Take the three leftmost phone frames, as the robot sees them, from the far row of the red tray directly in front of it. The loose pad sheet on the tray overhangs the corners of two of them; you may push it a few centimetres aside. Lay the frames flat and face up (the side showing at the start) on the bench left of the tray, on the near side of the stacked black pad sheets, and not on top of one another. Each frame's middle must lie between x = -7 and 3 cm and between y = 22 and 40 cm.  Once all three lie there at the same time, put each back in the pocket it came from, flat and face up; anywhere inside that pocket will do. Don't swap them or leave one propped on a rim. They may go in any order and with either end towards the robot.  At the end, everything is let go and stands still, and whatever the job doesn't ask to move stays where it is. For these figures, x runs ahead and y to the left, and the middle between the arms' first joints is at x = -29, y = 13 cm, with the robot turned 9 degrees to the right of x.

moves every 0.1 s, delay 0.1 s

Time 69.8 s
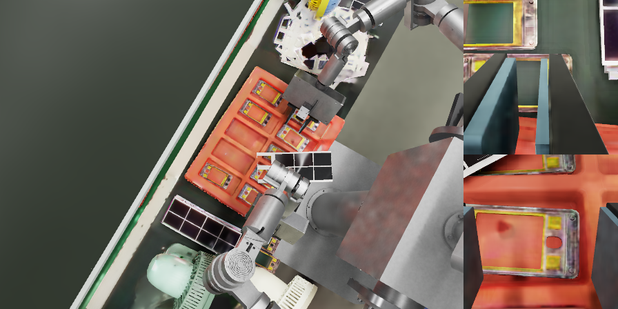C583 R543789305466577446415500553040e616732384 L520792223475586455412500548007e500700216

L487506516503513496500e498495499
L484506519504517496500e496493498
L482506521504519496500e496492497
L481505523504521496500e496492497
L479504525504523496500e495491497
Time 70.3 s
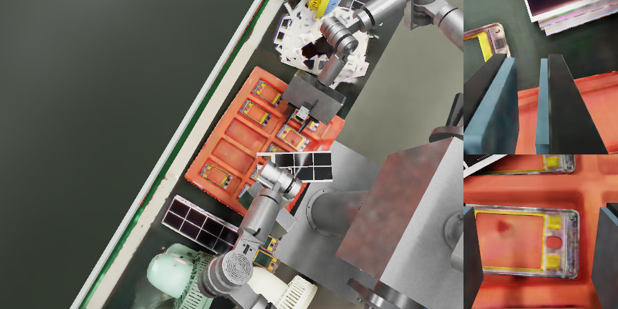C583 R543789305466577446415500553040e616732384 L511795233471591469432503573007e498697215

L478503526504525497500e495490497
L478501527504526499500e495490497
L478499527503527499500e496491497
L479498527502527500500e496490496
L479496526502526502500e497491497
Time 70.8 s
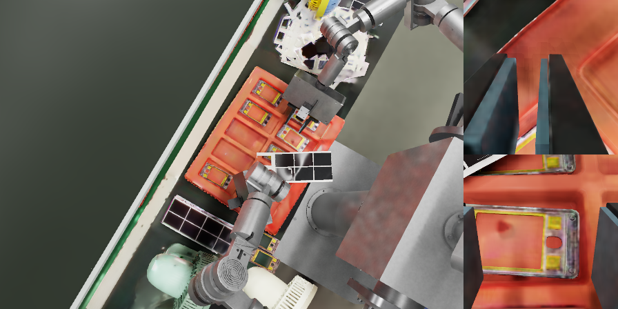C583 R543789305466577446415500553040e616732384 L499796249465593492477499597007e496692213

L481495525501526502500e496491497
L483494523501525503500e497491497
L485493521501523504500e497492497
L487493518500520504500e497493497
L489494515500517503500e498494497
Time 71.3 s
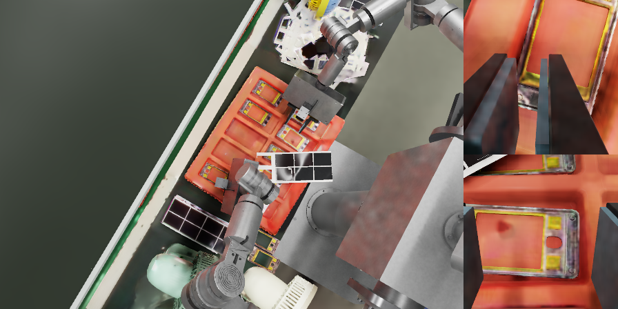C583 R543789305466577446415500553040e616732384 L490793262461591512525498597007e494687211

L492495512500514503500e498495498
L494496508500510503500e499496499
L497498505500506501500e499498499
L498499502e499499499
hold
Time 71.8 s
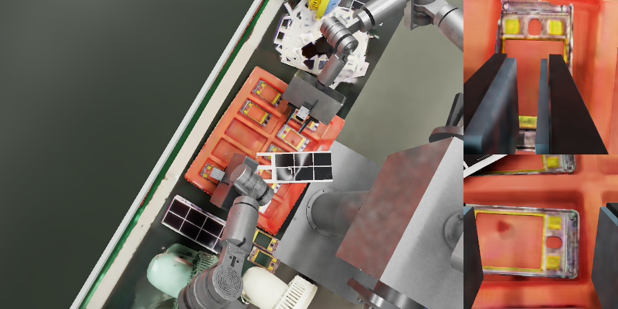C583 R543789305466577446415500553040e616732384 L487791267461590520544499590007e493685210

hold
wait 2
L500506500e502504502
L500517500e503513504
L500519499e503515504
L501510499e502508503
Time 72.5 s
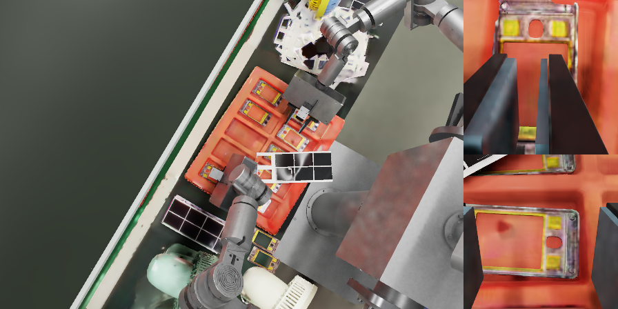C583 R543789305466577446415500553040e616732384 L486795267461590520544499590007e494687211

L501503500
hold
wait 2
L499505501e501505502
L497516503e503514503
L496518502e503516503
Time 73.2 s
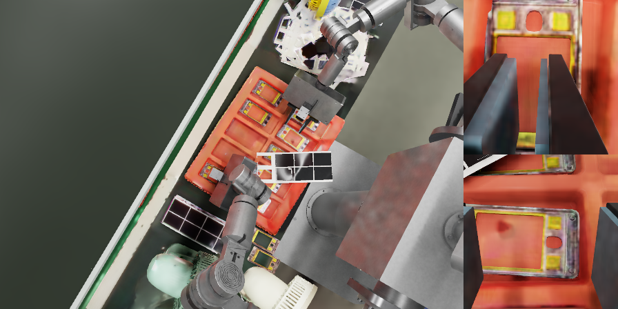C583 R543789305466577446415500553040e616732384 L485799267461590520544499590007e494690212

L499509500e502508502
L500502500
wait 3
L500501500
L500501500
L500502500
L500503500
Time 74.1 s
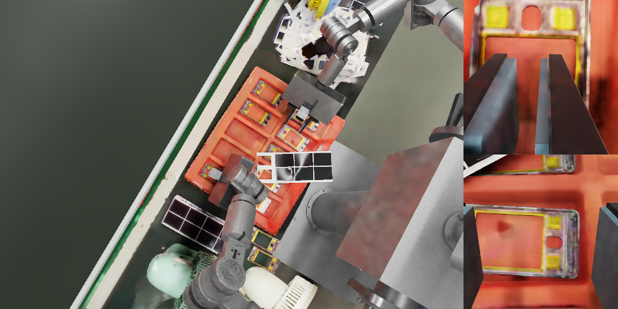C583 R543789305466577446415500553040e616732384 L485803267461590520544499590007e495694212

L500503500e497510496
L500502500e496511495
L501503499
L501503500
L500503500
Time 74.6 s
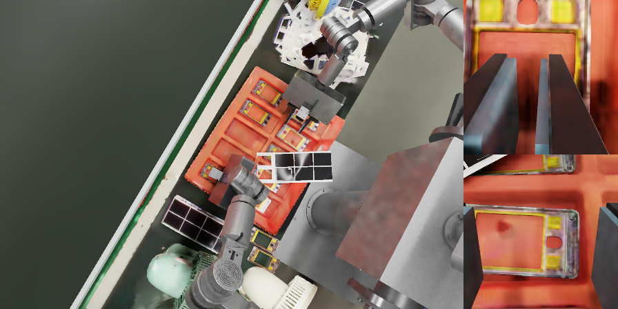C583 R543789305466577446415500553040e616732384 L485804267461590520544499590007e494697211

L500503500
L500503500e498509496
L500503500e497510496
L501503500
L500500500
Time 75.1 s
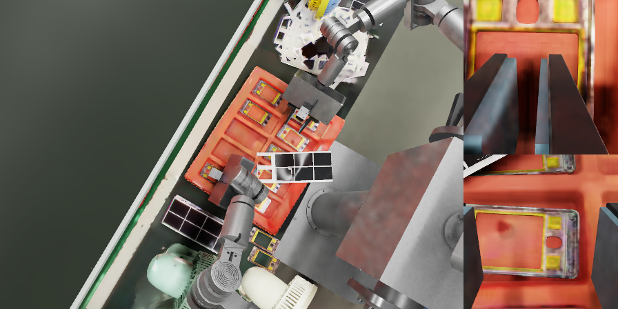C583 R543789305466577446415500553040e616732384 L485805267461590520544500590007e493699210

L500500500
hold
L500499500
L501499499
hold
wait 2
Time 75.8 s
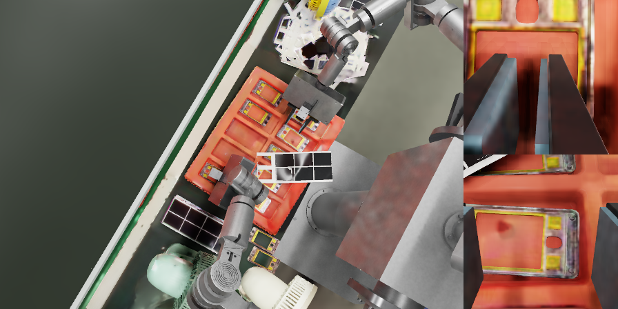C583 R543789305466577446415500553040e616732384 L485805267461590520545500589007e493699210

L500499500500500500525
L500500500500500500525
L500500500500500500510
L500500500500500500510
L500500500500500500510
L502496501500503500510
L503493502500505500510
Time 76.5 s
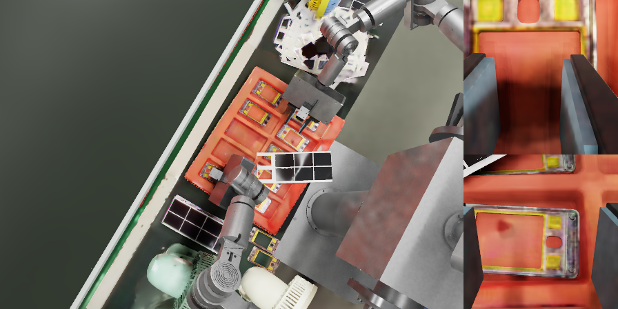C583 R543789305466577446415500553040e616732384 L485805267461590520545499589021e493699210

L501483500500503500510
L500473500500501500510e492486492
L501470492500500501510e489483488
L504471483500500500510
L502483490500500500510
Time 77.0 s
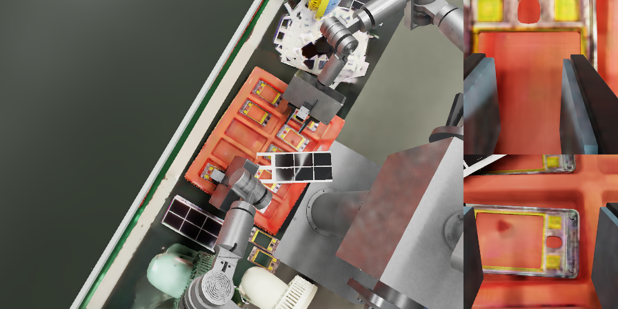C583 R543789305466577446415500553040e616732384 L487793265462590521549500587021e489692206

L499495499501500500510
L500500500500500500510
L500500499500500500510
L500500500500500500510
L500500500500500500510
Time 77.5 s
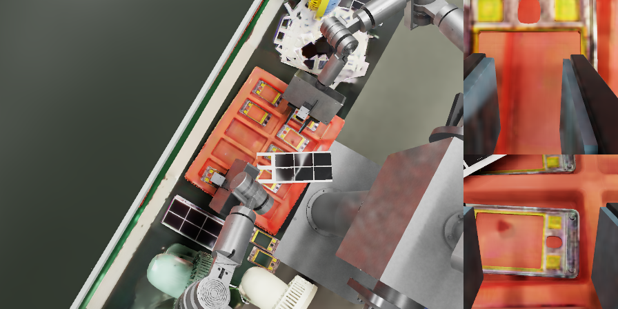C583 R543789305466577446415500553040e616732384 L487790263462590522549500587021e488689204

L500500500500500500510
L500500500500500500510
L501500500500499500510e500500500
L502501496500496499510e501499501
L504503492500492497510e501498501
L506504487500488496510e501498502
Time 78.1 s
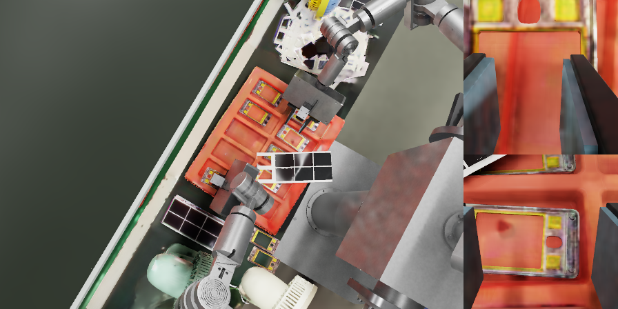C583 R543789305466577446415500553040e616732384 L487791262462590520544499590021e488689205

L508504484500485496510e502498502
L509504481499481495510e503497503
L511504479499479495510e504496504
L512504476499477496510e504497504
L513503474499475497510e504497504
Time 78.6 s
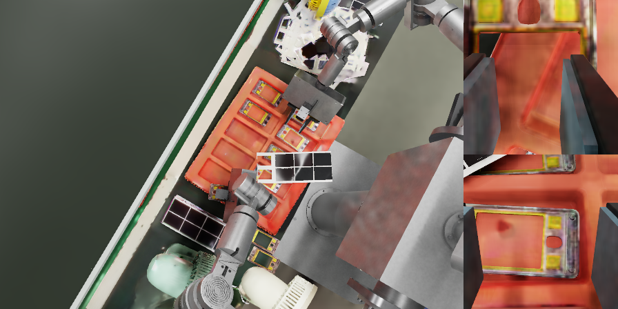C583 R543789305466577446415500553040e616732384 L493793252466594507510496599021e489687206

L514503472499474497510e504496504
L514502472498473498510e504495504
L513500471497472500510e505496505
L514499471497472500510e505496504
L513498472497473501510e504495504
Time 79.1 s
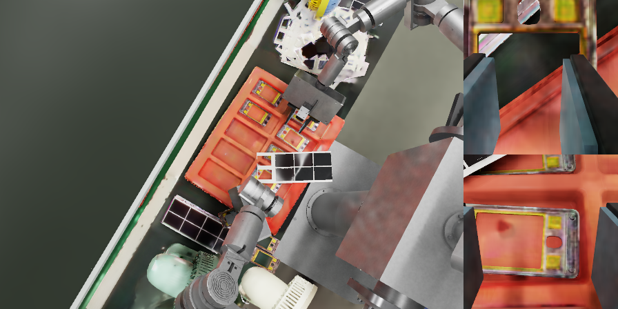C583 R543789305466577446415500553040e616732384 L501794236471595487458500591021e492685208

L512497473497475503510e504496504
L512496475497476503510e504497504
L511495477496478504510e504497503
L510495479496480504510e504498504
L509496483497483503510e503497502
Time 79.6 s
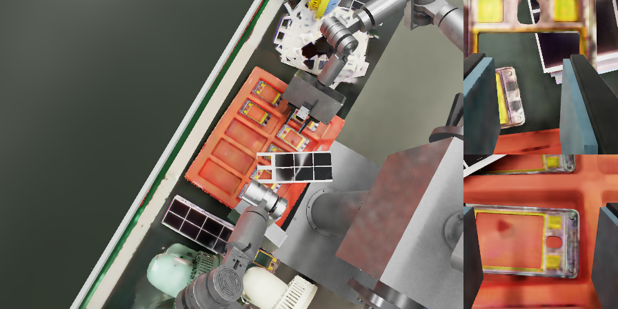C583 R543789305466577446415500553040e616732384 L508793222477592469421501561021e494683210

L507496486498487503510e502498502
L505497490498491503510e502499502
L502498495499495502510e502500502
L501499498500498501510e500500500
L500500499500500500510
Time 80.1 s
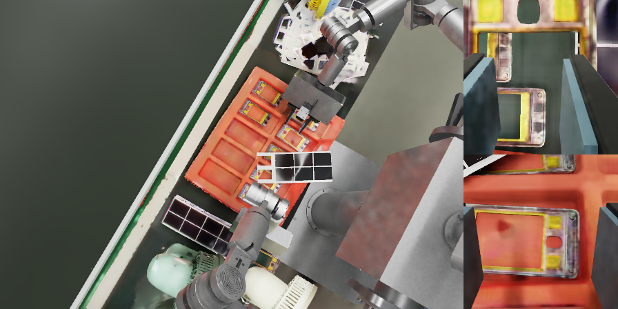C583 R543789305466577446415500553040e616732384 L511791216480590462411499545021e495682211

L501500500500500500510
L500500500499499500510
L500500500500500500510
L501500500500500500510
L500500500500500500510
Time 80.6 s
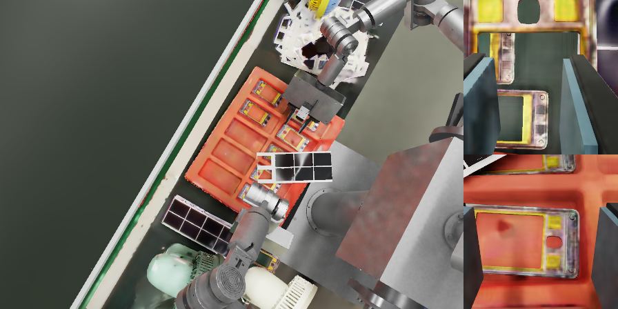C583 R543789305466577446415500553040e616732384 L511791216480590461411499545021e494683211

L500500500500500500510
L500500500500500500510
L500500500500500500510
L500500500500500500510
L492523492500499500510e496515498
L480564470500499500510e489544493
L483569460499500500510e489549490
L496532476498500499510e495525495
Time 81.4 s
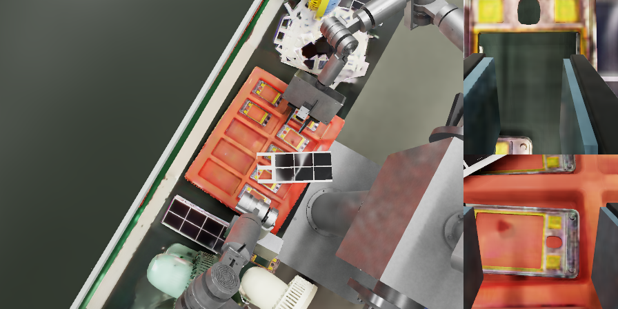C583 R543789305466577446415500553040e616732384 L505808209479590462410498545021e492692210

L501505495500500500510
L500500500500500500510
L500500500500500500510
L500500500500500500510
L500500500500500500510
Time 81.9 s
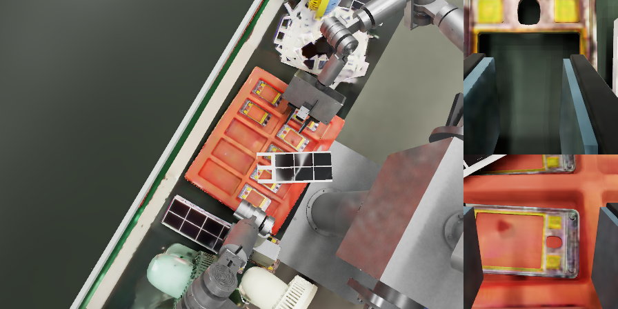C583 R543789305466577446415500553040e616732384 L505813205480590461410499544021e491697209

L500500500500501500510
L499500500500500500510
L498501501500500500510
L498501501500500500510
L499501501500500500510
L498501501500500500510
L498501501500500500510e495506494
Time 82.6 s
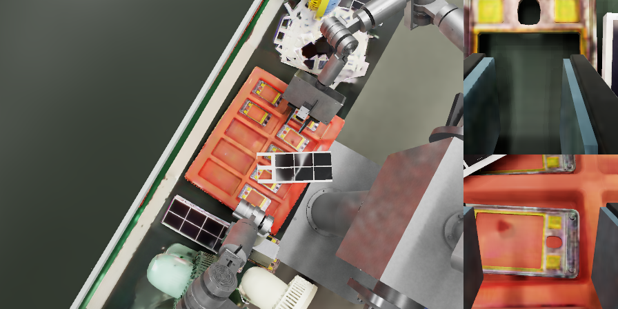C583 R543789305466577446415500553040e616732384 L504813206480590462411499545021e491698208

L499502500500500500510e495507494
L501503500500500500510
L501502500500500500510
L500502500500500500510
L500502500500500500510
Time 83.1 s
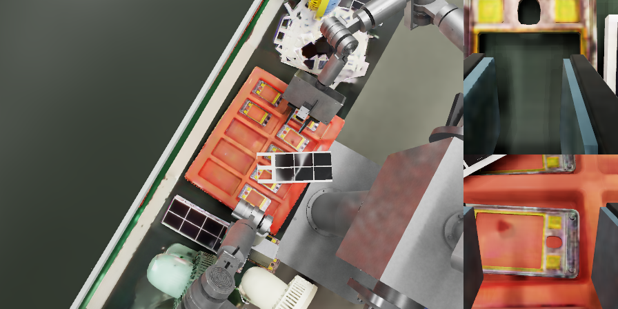C583 R543789305466577446415500553040e616732384 L504814205480590461410499544021e490700207

L500503500500500500510
L500503500500500500510e497506495
L500502500500500500510e496507494
L500502500500500499510
L500502500500500500510
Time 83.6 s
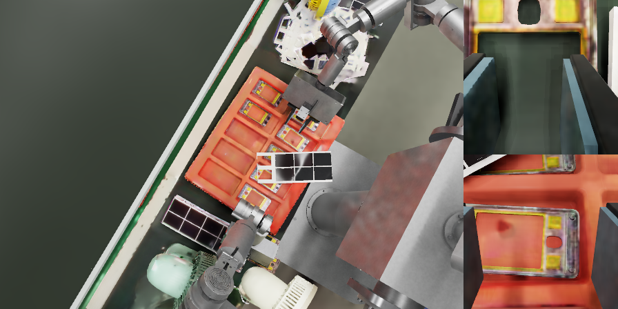C583 R543789305466577446415500553040e616732384 L504815205480590461410499544021e489702206

L500503500500500500510
L500503500500500500510
L500500500500500500510
L500500500500500500510
L500500500500500500510
L500499500500500500510
L500498500500500500510
L500499500500500500510
L500500500500500500510
L500499500500500500510
L500499500500500500496
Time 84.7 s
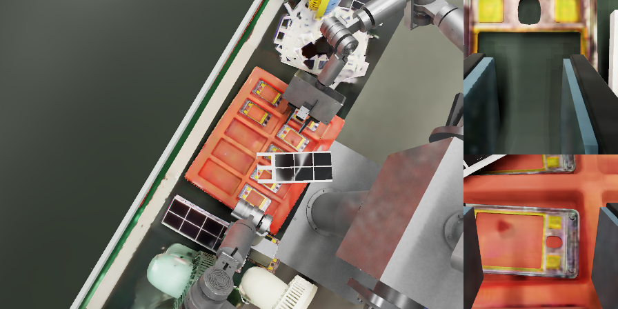C583 R543789305466577446415500553040e616732384 L504815205480590460410499544021e489703206

hold
hold
hold
hold
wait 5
L500500500500500500489
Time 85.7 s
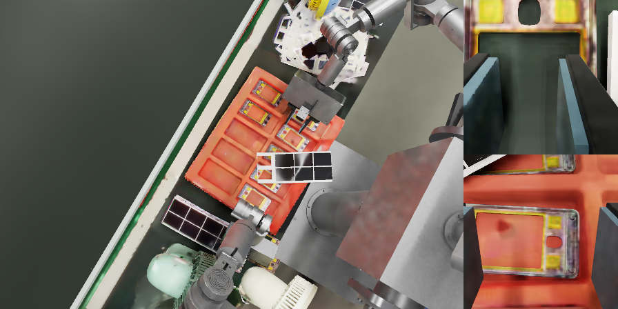C583 R543789305466577446415500553040e616732384 L504815205480590461410499544019e489702206

L500500500501501500489
L500495500
L500490500
L500490501
L501491502
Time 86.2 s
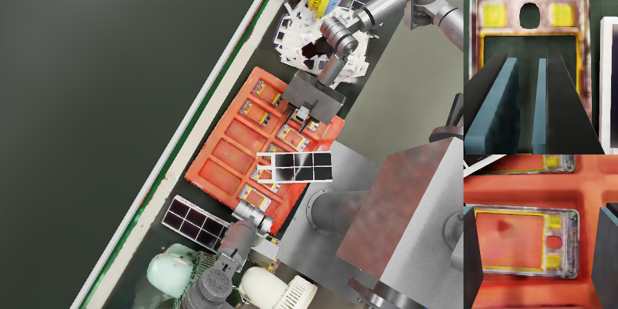C583 R543789305466577446415500553040e616732384 L504812205479590461411499545006e489700205

L501495501
Le498503497
Le498504497
hold
hold
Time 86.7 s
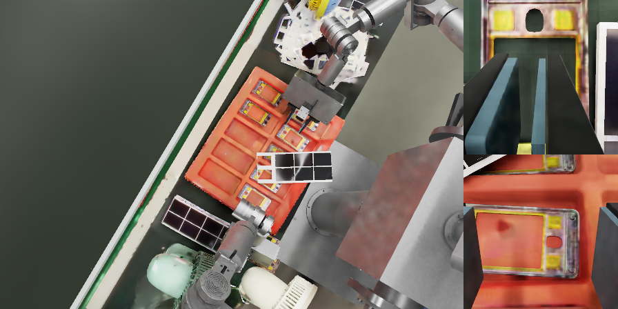C583 R543789305466577446415500553040e616732384 L504810206480590461411499545006e488699205

hold
L499501500
L499502500
L500503499
L500503499
L500502500
L500502500
L500503499
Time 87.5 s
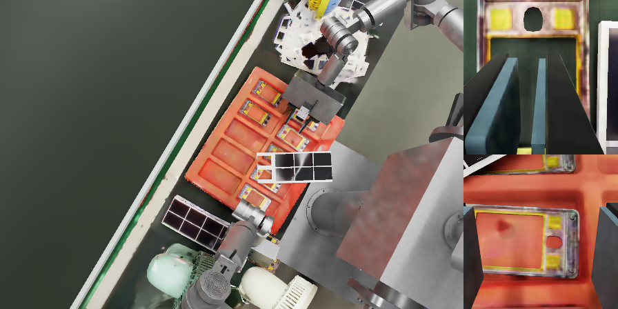C583 R543789305466577446415500553040e616732384 L504811205480590461411499545006e488700205

L499503499
L499502500
L500502500
L500502500e498506496
L500502500e498506496
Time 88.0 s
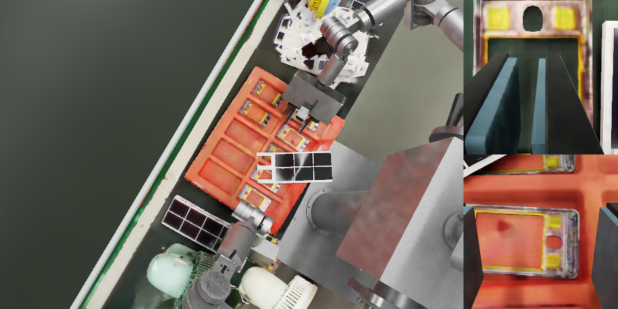C583 R543789305466577446415500553040e616732384 L504813205479590461411499545006e488701204

L501503500
L500503500
L500503500
L500503500
L500502500
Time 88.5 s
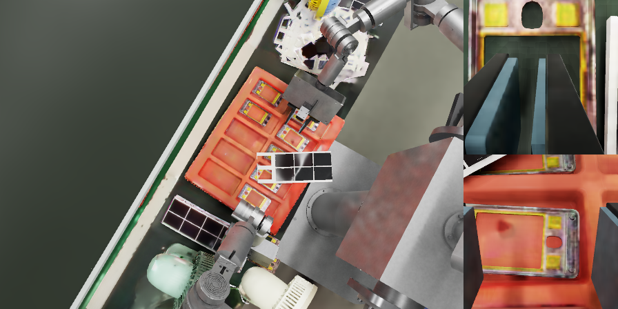C583 R543789305466577446415500553040e616732384 L504814205480590461411499545006e488703204

L500502500
L500503500
L499503500
L499502500
L500502500
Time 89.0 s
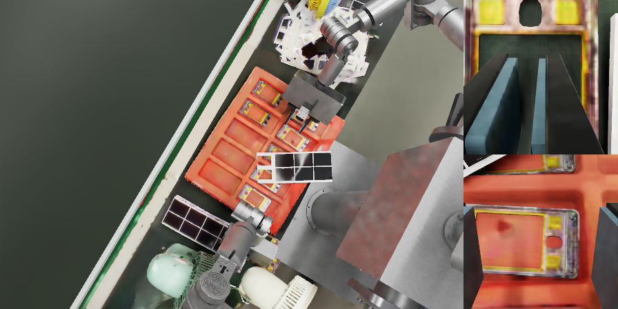C583 R543789305466577446415500553040e616732384 L504815205480590461410499544006e488704204

L500503500
L500500500
L500500500
L500500500
L500499500
L500498500
hold
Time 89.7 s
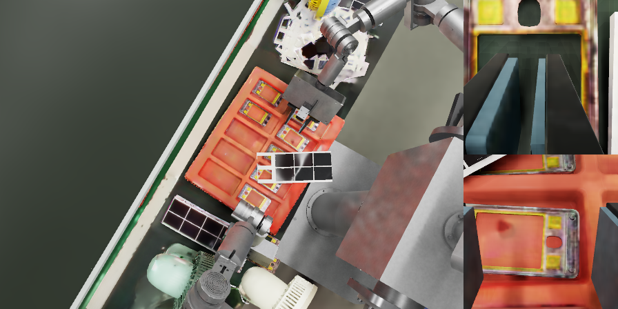C583 R543789305466577446415500553040e616732384 L504815205479590461411499545006e488704204

hold
hold
L499500500500500500526
L500500500500500500526
L500500500500500500512
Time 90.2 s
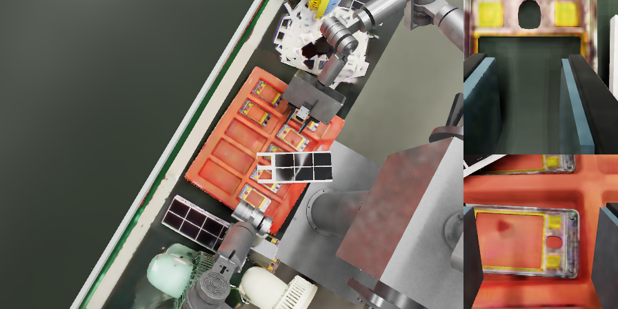C583 R543789305466577446415500553040e616732384 L504815205479590461411499545021e488704203

L500500501500500500510
L500500500500500500510
L500500500500500500510
L500494500500500500510
L500488501500500500510
L504477509500500500510
L508468516500500500510
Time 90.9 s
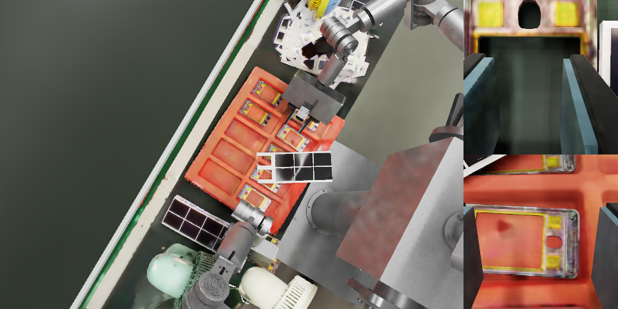C583 R543789305466577446415500553040e616732384 L504811206479590461411499545021e488701204

L509466520500500500510
L509466520500500500510
L504468526501501500510
L500470533501501500510
L500484520500500501510
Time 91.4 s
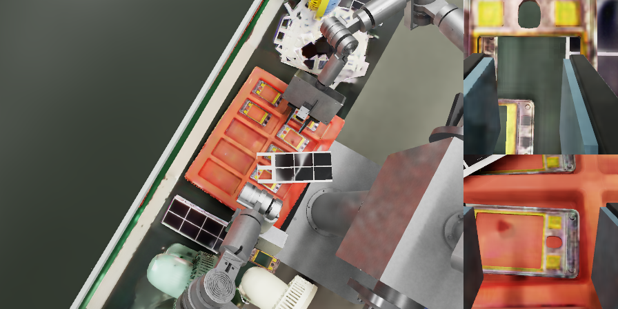C583 R543789305466577446415500553040e616732384 L508793217480590461411499545021e490690207

L500497505500500501510e500503500
L500500500500500500510e497505497
L501500500500500499510
L500500500500500500510
L500500501500500500510
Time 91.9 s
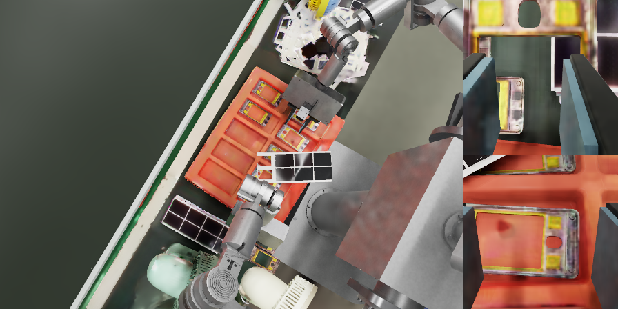C583 R543789305466577446415500553040e616732384 L508790221479590461411499545021e491689209

L500500500500500500510
L500500500500500500510
L500500500500500500510
L500500500500500500510
L500500501500501499510e499500499
L497502505501504499510e499500499
L495503509502509498510e500499500
L493504513503513497510e500498500
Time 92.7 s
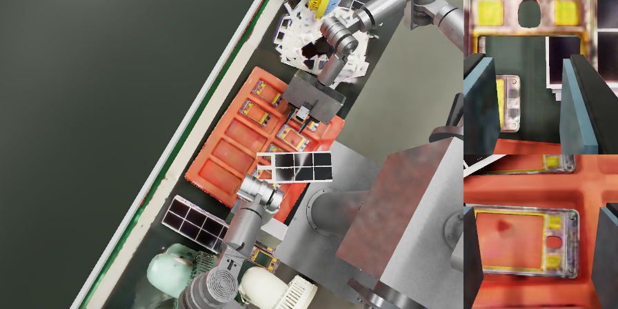C583 R543789305466577446415500553040e616732384 L507791222479590463413500549021e491689208

L490504517503516497510e500498500
L488505519503520497510e500499500
L487505522504523498510e500498500
L487503525503525498510e500498500
L487502527503527498510e500498500
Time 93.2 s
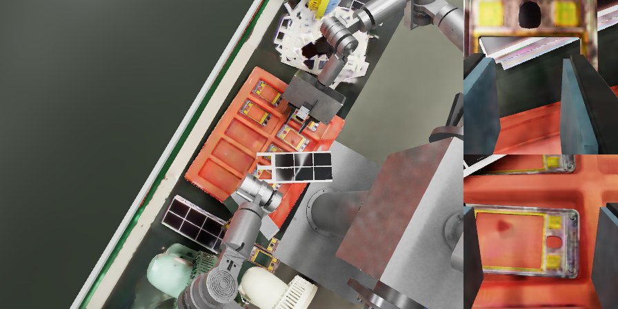C583 R543789305466577446415500553040e616732384 L501793233472594478438500578021e491688208

L487502529503529499510e500497500
L487500529502530501510e500498500
L488499529502530502510e500498500
L489499528501530502510e500497500
L490497527500529503510e500498500
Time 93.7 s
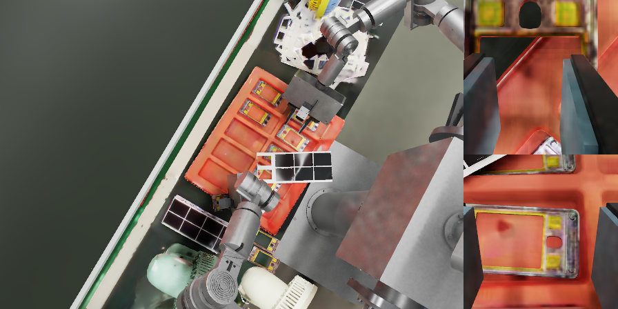C583 R543789305466577446415500553040e616732384 L494794249466594501491496600021e491687208

L491496526500527504510e500498500
L493496524501524504510e500498500
L494496521500522504510e500498499
L495496517499520505510e500498500
L496496514500516504510e500498500
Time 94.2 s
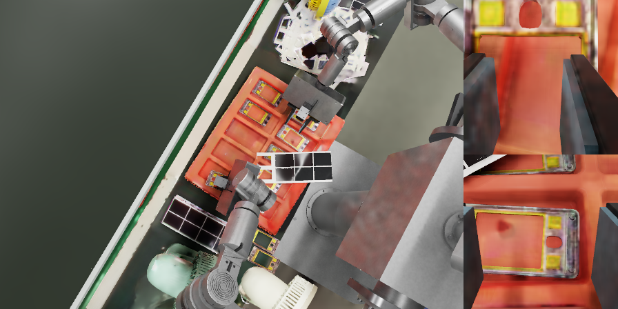C583 R543789305466577446415500553040e616732384 L490792262463591518539498592021e491686208

L498497510500511503510e499499499
L498498505500506502510e500500500
L500500502500502500510e500499500
L500500500500500500510
L500500500500500500510
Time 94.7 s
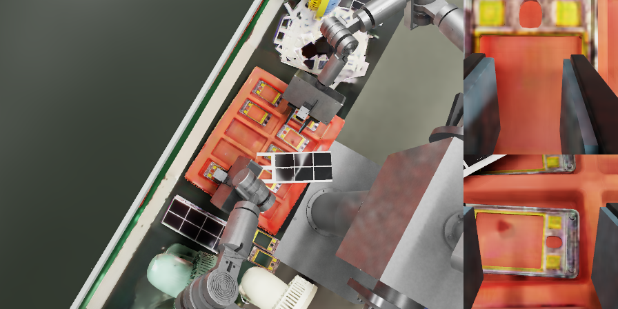C583 R543789305466577446415500553040e616732384 L488791266462590523552500585021e491685208

L500500501500500500510
L500500501500501500510
L500500500500501500510
L500500500500500500510
L500500500500500500510
L500500500500500500510
L499512500500500500510e501509502
L500535500500500500510e504526507
